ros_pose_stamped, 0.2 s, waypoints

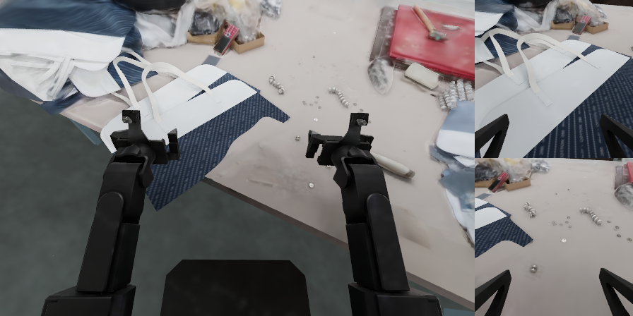R 552 -231 112, 92 0 -38, -1 -100 -1, 99. L 550 225 111, 93 -2 -37, -2 -100 1, 99. Base. Camera 217 24 552, 51 -2 -86, 0 -100 3
right_pose: {position: {x: 0.5519, y: -0.2305, z: 0.1118}, orientation: {x: -0.831, y: 0.007, z: -0.556, w: 0.003}}
right_gripper: {position: 0.0988}
left_pose: {position: {x: 0.5498, y: 0.2247, z: 0.1108}, orientation: {x: 0.827, y: -0.005, z: 0.563, w: 0.007}}
left_gripper: {position: 0.0994}
base: {forward: 0.0000, left: 0.0000, turn_left: 0.000}

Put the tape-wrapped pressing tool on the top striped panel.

right_pose: {position: {x: 0.5519, y: -0.2305, z: 0.1120}, orientation: {x: -0.831, y: 0.007, z: -0.557, w: 0.004}}
left_pose: {position: {x: 0.5498, y: 0.2246, z: 0.1107}, orientation: {x: 0.827, y: -0.005, z: 0.563, w: 0.007}}
left_gripper: {position: 0.0992}
base: {forward: 0.0096, left: 0.0025, turn_left: 0.002}
